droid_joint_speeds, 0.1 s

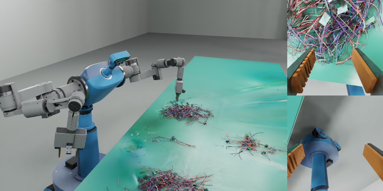R joints 59 14 -108 -73 -115 -100, 393 -489 145, -30 0 -95, -67 -72 20, 68. L joints -62 13 -100 -101 107 -54, 477 522 133, -7 -5 -100, 49 -87 1, 42. Base. Camera 1283 -1184 840, -51 79 -34, 84 55 0

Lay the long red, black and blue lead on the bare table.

[0.00, 0.00, 0.00, 0.00, 0.00, 0.00, 0.00, 0.07, 0.10, 0.05, 0.24, -0.19, -0.98, 0.47, 0.000, 0.000, 0.00]
